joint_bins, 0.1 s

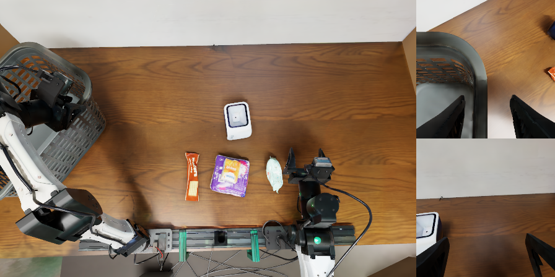R joints -3 0 1 -6 1 0, 242 -261 184, 99 -7 -10, -7 -100 2, 81. L joints 36 103 111 -84 39 67, 358 383 298, 53 -39 -75, -58 -82 1, 47. Camera 39 30 944, 32 0 -95, -2 -100 0

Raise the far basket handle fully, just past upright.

128 128 128 128 128 128 212 126 128 127 130 126 127 112
